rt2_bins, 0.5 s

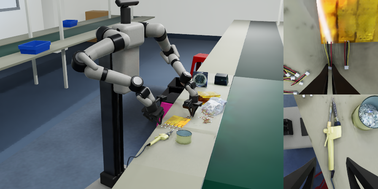R 367 -188 124, 3 41 -91, 100 -9 -1, 49. L 380 224 14, 1 -6 -100, -100 0 -1, 6. Base. Camera 1158 -1452 818, -54 77 -34, 82 57 0

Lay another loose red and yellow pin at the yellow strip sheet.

0 128 128 128 128 128 128 114 128 128 128 128 128 128 197 128 128 128
